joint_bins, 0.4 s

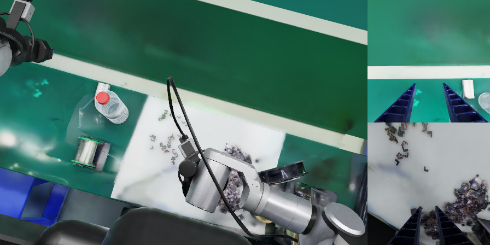R joints -41 -30 68 -114 -36 92 -53, 210 -61 52, 7 5 -100, 72 -70 1, 28. L joints -13 60 0 -92 57 70 83, 424 453 164, 44 0 -90, -1 -100 0, 50. Camera 185 -6 1056, 16 4 -99, 27 -96 0

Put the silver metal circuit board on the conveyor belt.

136 131 150 126 135 130 124 79 128 128 128 128 128 128 128 126
